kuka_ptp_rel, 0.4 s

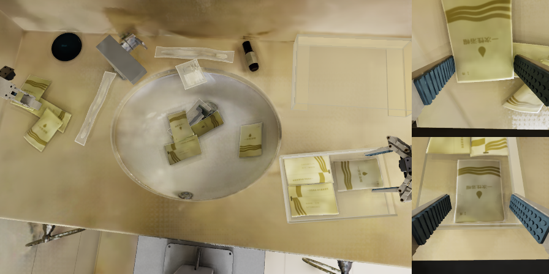R joints -15 41 132 55 -12 58 -136, 394 -423 18, -10 60 -80, 99 17 0, 75. L joints 14 94 52 28 -143 98 31, 510 455 14, 1 0 -100, -31 -95 0, 71. Camera 280 -126 743, 22 11 -97, 10 -99 -9

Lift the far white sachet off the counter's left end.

R: GRIP(75.6)
L: PTP_REL {A1 -0.07, A2 0.01, A3 0.04, A4 -0.12, A5 0.03, A6 -0.02, A7 -0.07}
L: GRIP(64.8)
